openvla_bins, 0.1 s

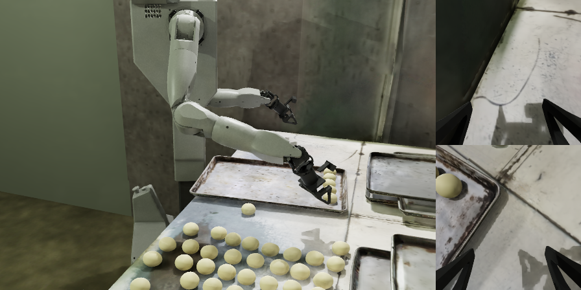R 390 196 1696, 51 73 45, 34 31 -89, 88. L 437 -147 2585, 77 56 30, 0 47 -88, 89. Base. Camera 881, 0 -94 -34

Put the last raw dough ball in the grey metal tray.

117 135 112 128 145 135 250 128 128 128 128 128 128 253 128 128 128
